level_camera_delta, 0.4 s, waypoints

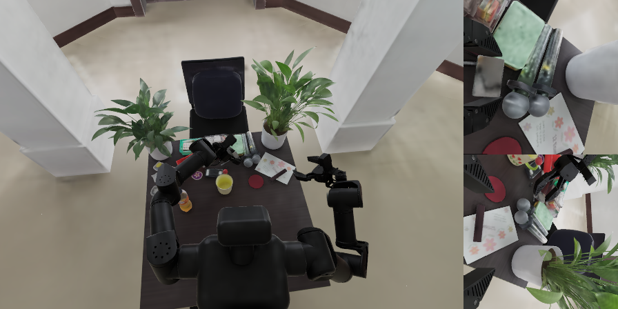R 339 1106 599, -54 58 61, 75 0 66, 108. L 22 1249 733, 45 82 35, 54 6 -84, 66. Camera 1323, 0 86 51, 100 0 0

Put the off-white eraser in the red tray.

R500500500 L472472536510469487485
